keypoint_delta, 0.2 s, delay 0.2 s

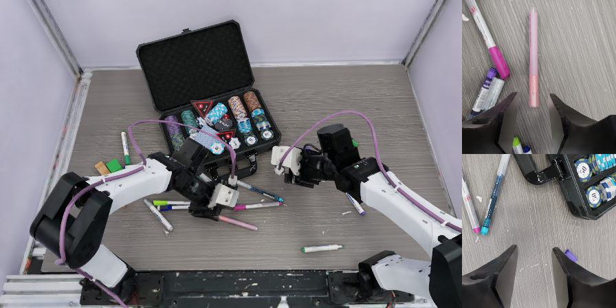R 132 829 435, -65 65 38, 14 -39 91, 38. L -57 899 347, 67 71 -22, -32 0 -95, 31. Camera 951, -3 86 50, 100 3 0

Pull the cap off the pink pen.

R500500500499503496501499504 L498526500498502496500502504
